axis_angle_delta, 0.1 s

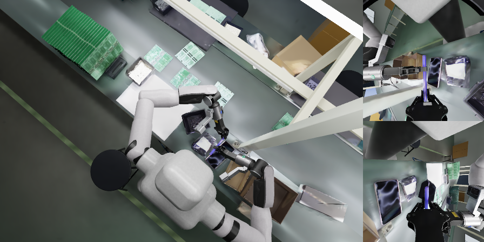R 262 -41 160, -10 80 -59, 15 60 79, 11. L 341 -37 152, -31 -69 -66, -8 71 -70, 10. Camera 66 52 1377, 16 12 -98, 63 -77 1

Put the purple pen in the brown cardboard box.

right position: 0.0 0.0 0.0; gripper: 0.0
left position: 0.1 0.1 0.0; rotation: 0.76 -0.15 0.64 0.1; gripper: 3.4
